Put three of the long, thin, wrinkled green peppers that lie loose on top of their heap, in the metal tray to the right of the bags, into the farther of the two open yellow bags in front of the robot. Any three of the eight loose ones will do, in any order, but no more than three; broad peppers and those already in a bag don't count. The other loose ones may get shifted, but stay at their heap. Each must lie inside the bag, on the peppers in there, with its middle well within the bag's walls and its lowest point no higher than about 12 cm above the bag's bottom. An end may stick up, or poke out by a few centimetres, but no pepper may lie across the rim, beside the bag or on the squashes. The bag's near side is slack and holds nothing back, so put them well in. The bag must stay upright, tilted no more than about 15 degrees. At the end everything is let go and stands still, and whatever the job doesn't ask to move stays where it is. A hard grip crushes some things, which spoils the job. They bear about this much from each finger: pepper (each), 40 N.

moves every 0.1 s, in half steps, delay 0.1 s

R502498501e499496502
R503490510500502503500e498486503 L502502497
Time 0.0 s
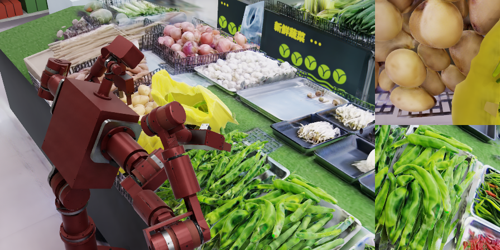C535 R525698504562561549577464447074e507699422 L423779705502600500558499419074e380762719

R507482518502504507500e494468505 L502502497
R515474526501506508500e492456511
R523468537502508511500e493438520
R529466549499508514500e496426529
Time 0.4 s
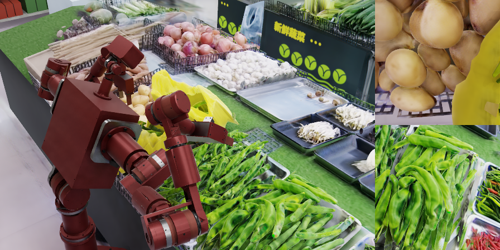C535 R528694508561564546577468444074e506691424 L423779705502600500558499419074e380762719

R538466563499510514500e501414543
R548468580498512513500e507406560
R556474596496512515500e516404579
R565486610496512515500e526408596
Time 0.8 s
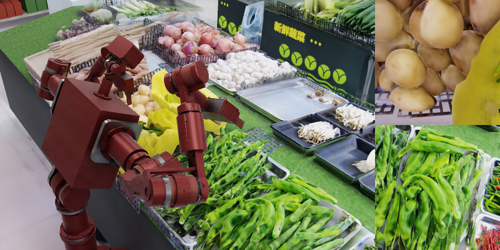C535 R537687523557571540575475438074e506673435 L423779705502600500558499419074e380762719

R570502627495512514500e535416613
R572522641494510511500e544428632
R573544656493508512500e552446648
R569568666493506512500e557466662
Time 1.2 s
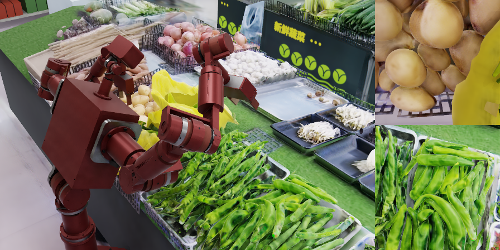C535 R552688551553578533571480432074e514656461 L423779705502600500558499419074e380762719

R560594671493504510500e558490670
R546616673494500511500e557514672
R528638673494498511500e551538673
R510652664496498512500e542558665
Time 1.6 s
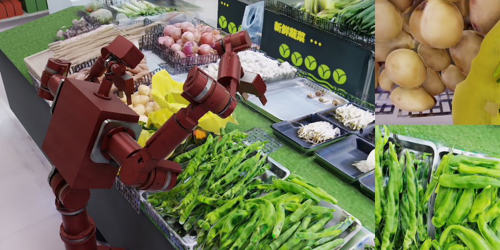C535 R564709588547583528571483431074e526655497 L423779705502600500558499419074e380762719

R490664657498496513500e533576657
R473664644499494512500e519586642
R453670627499492512500e510594627
R441658610500492513500e499594609
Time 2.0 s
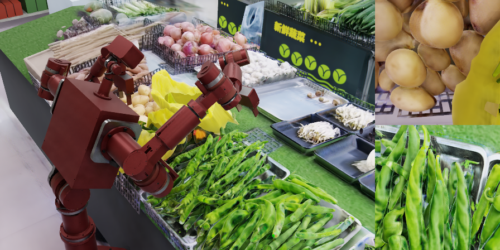C535 R562744621539588528574488434074e532671530 L423779705502600500558499419074e380762719

R432646594502494514500e492592594
R432626579503496512500e486584576
R434608563502494511500e483572560
R443582547503496510500e484558545
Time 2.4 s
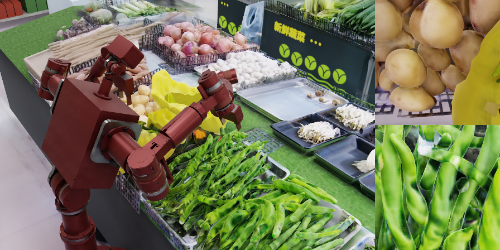C535 R547774641530591530578495437074e530689549 L423779705502600500558499419074e380762719

R456558532502498507500e487542530
R476532519e492522517
R492510507e498508506
hold
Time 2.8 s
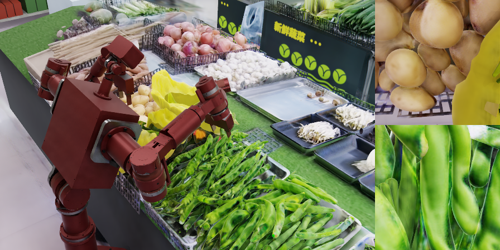C535 R539785646526592531579499439074e527698556 L423779705502600500558499419074e380762719

R504498501
R504498501
R503498500
hold
R503500502502500501461
R503502502502500501461
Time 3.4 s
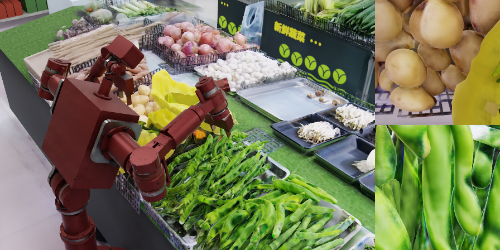C535 R539785647526591531579499439062e527698556 L423779705502600500558499419074e380762719

R500504503500500500486
R500504503
R500504503
R500504503e506516499
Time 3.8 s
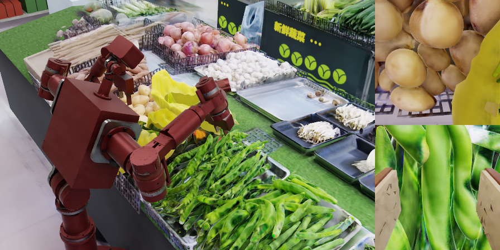C535 R540785647526591532578500438037e527698556 L423779705502600500558499419074e380762719

R500504503e508518499
R502506501
R502504501
R500504503
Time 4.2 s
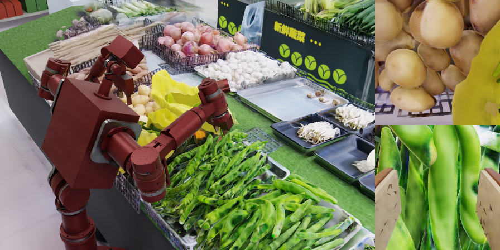C535 R539786649525591532579500439036e528701557 L423779705502600500558499419074e380762719

R500504503
R500504503
R502504501
R502504501e507516498
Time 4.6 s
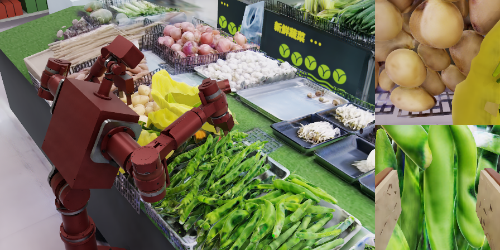C535 R540787648526591532578500438036e528702557 L423779705502600500558499419074e380762719

R502506501e507518498
R499506504
R500504503
R502504501
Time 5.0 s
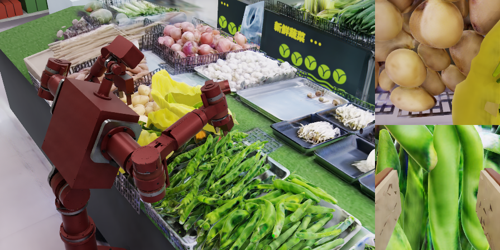C535 R540788649525591533579500438036e528704557 L423779705502600500558499419074e380762719

R502504501
R500504503500498503500
R500506503
R500504500
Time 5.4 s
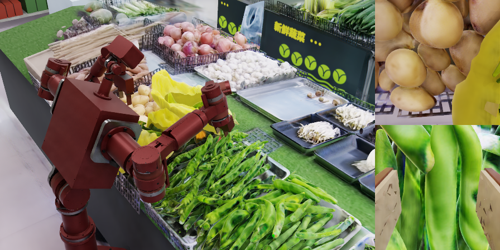C535 R541789650525591532579500439036e528705557 L423779705502600500558499419074e380762719

R500504500
R500506500e504516498
R500506500e506518499
R503506500
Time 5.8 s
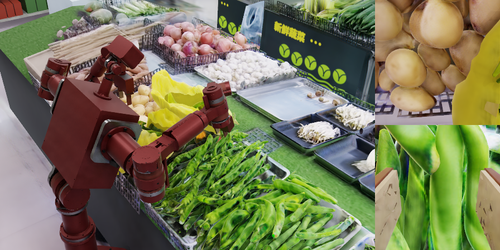C535 R540789650524591533579501439036e529707557 L423779705502600500558499419074e380762719

R502504501
R500504500
R500506500
R500506500
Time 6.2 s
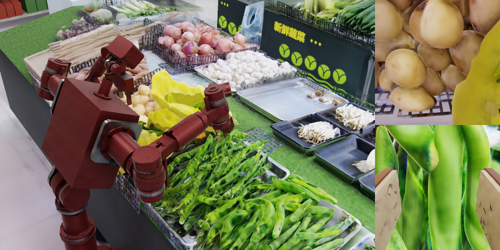C535 R540791650524591533579501439036e529708557 L423779705502600500558499419074e380762719

R500504500
R500504500
R500504500e504516498
R502504501e504518498
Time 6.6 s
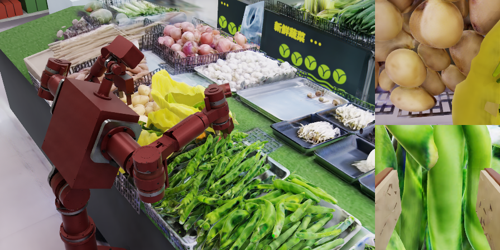C535 R540791650524591533579501439036e529709557 L423779705502600500558499419074e380762719

R502506501
R500506500
R500504500
R500504500
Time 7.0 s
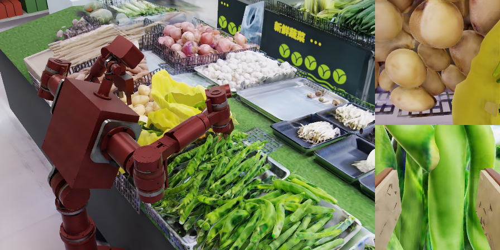C535 R540793650524591533579501439036e530711557 L423779705502600500558499419074e380762719

R500506500
R500506500
R500506500
R500506500
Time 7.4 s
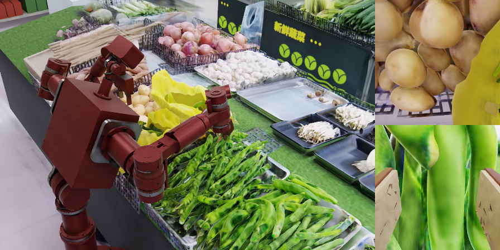C535 R540793650524592532579501439036e530712557 L423779705502600500558499419074e380762719

R500504500
R502504501e504516498
R502504501e504518498
R500504500
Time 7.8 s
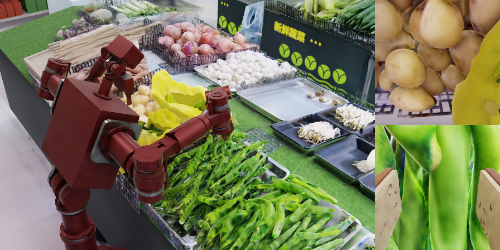C535 R540794650524591533579501439036e530713557 L423779705502600500558499419074e380762719

R500506500
R501506498
R500504500
R500504500
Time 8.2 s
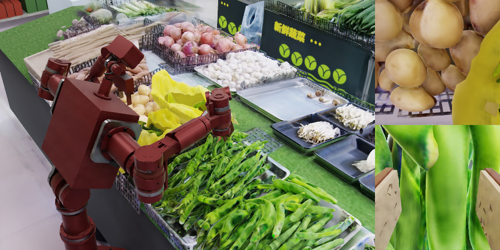C535 R540795650524591533579501439036e530714557 L423779705502600500558499419074e380762719

R500506500
R500506500
R500506500
R502504501
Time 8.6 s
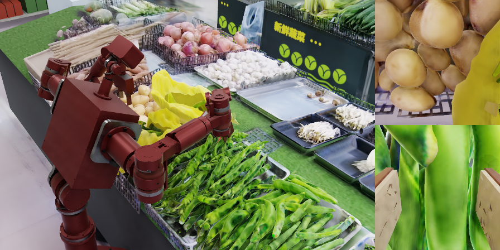C535 R540796650524592532579501439036e530715557 L423779705502600500558499419074e380762719

R502504501
R500504500e501516498
R500504500e504516498
R500506500
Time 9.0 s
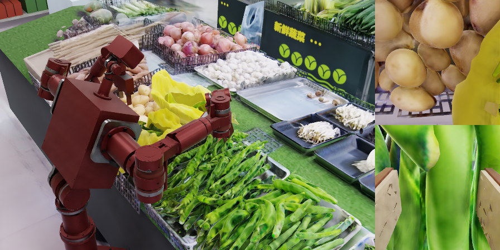C535 R540797650524591533579501439036e530717557 L423779705502600500558499419074e380762719

R501506498
R500506500
R500506500
R500504500
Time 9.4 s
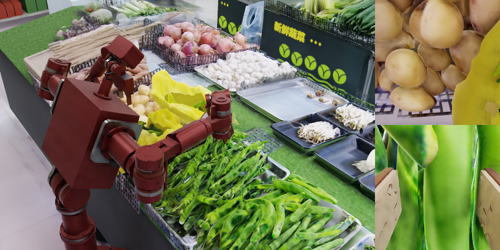C535 R540798650524591532579501439036e530718557 L423779705502600500558499419074e380762719

R500504500
R500506500
R500506500
R500504500
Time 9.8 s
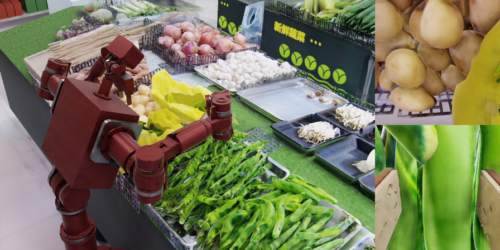C535 R540799650524592532579501439036e530719557 L423779705502600500558499419074e380762719

hold
Re501512498
Re501512498
hold
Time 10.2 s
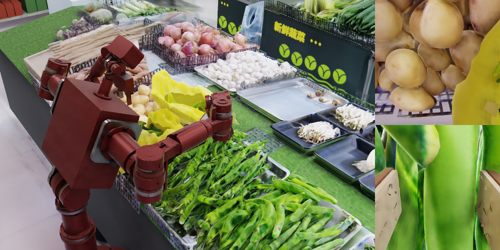C535 R540800650524591533579501439036e530720557 L423779705502600500558499419074e380762719

hold
hold
hold
hold
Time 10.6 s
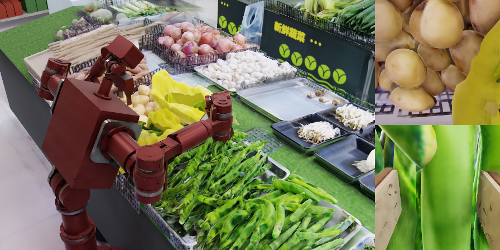C535 R540800650524591533579501439036e530720557 L423779705502600500558499419074e380762719

hold
hold
R500500500498500499492
R502500501500502497492
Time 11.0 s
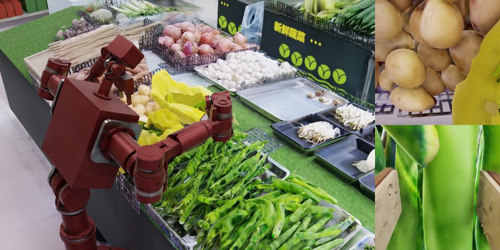C535 R540800650524591533579501439034e531719557 L423779705502600500558499419074e380762719

R494454498500500497484
R487410490498500499484
R474404478499500504486
R458410466498498509487
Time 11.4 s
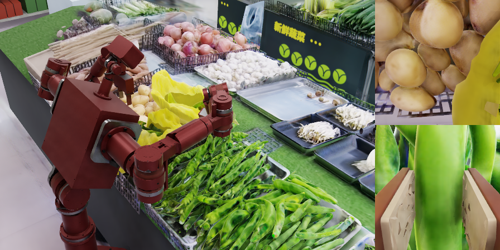C535 R538789648525592532580499440020e531713555 L423779705502600500558499419074e380762719

R446424455498498513487
R440432450496498515492
R435436450496496519492
R430438453496494522492
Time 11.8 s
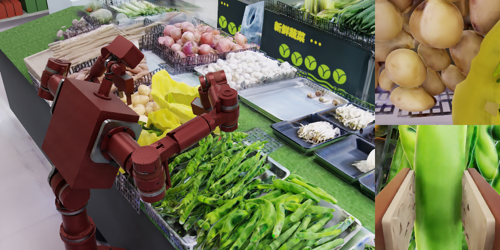C535 R523771637511595530581509442020e536703548 L423779705502600500558499419074e380762719

R430434460495494526490
R428428466493494530490
R426430475493492532490
R422432484492492534490
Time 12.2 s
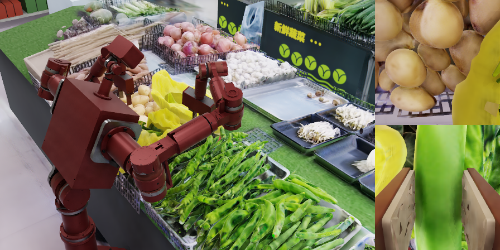C535 R509758630491596526580522445020e537699545 L423779705502600500558499419074e380762719

R420434490493492532490
R418434494493492532490
R452464497494496518490
R490494500
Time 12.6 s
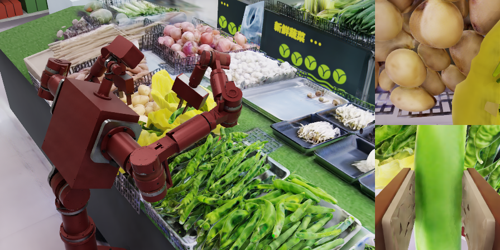C535 R493744628467592521576539448020e535698548 L423779705502600500558499419074e380762719

hold
hold
hold
R498504519502508501490e495504506
R502514568505528506490e485512521
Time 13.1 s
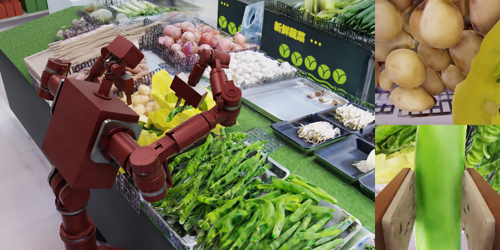C535 R492743629466592521575540447020e534698549 L423779705502600500558499419074e380762719

R507528622512548511490e470524540
R513542657515562516490e458534553
R524550669517570518490e447538558
R532550658517570518490e441536556
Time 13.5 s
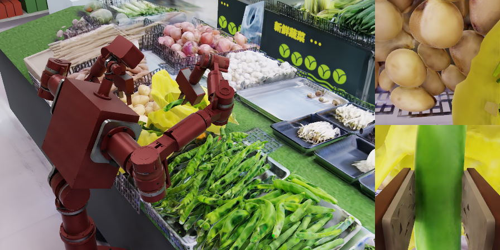C535 R495749656470586542545552427020e527703557 L423779705502600500558499419074e380762719

R535546631515562516490e444534548
R528538596513548510490e453528537
R515524554508528506490e469516522
R503510520503508502490e488506509
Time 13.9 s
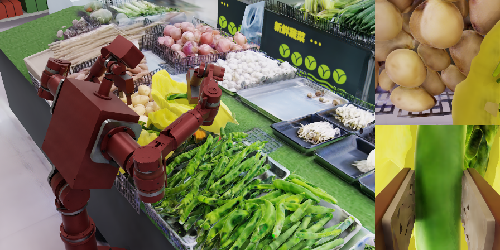C535 R502759682484578561507562422020e517710566 L423779705502600500558499419074e380762719

R500502503
hold
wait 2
R501508508504504498490
R504518518506506495490
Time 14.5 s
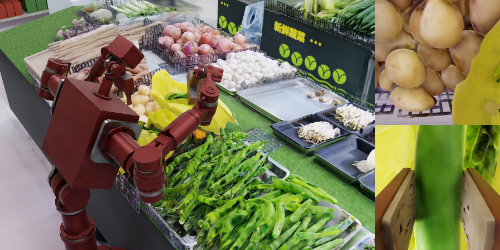C535 R502760684485577562505563423020e516710568 L423779705502600500558499419074e380762719

R506520519506504495490
R504518518507506498490
R504520518507506498490
R505520516508506496490
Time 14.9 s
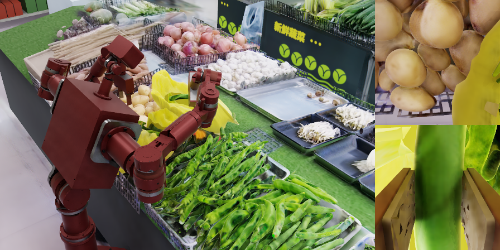C535 R504763687490574567503567426020e516713568 L423779705502600500558499419074e380762719

R504520515508506496490
R505522516508504496490
R505520516510504497490e499528502
R504520515508506496490
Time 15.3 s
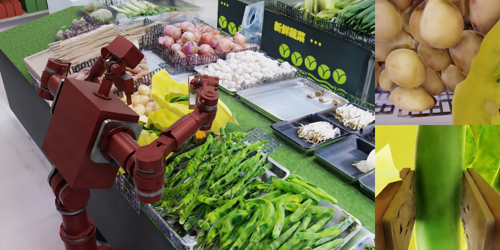C535 R505768691495570572502572430020e516717568 L423779705502600500558499419074e380762719

R504524515507506498490
R504522515508504496490
R505522514508502496490
R506522515508502496490
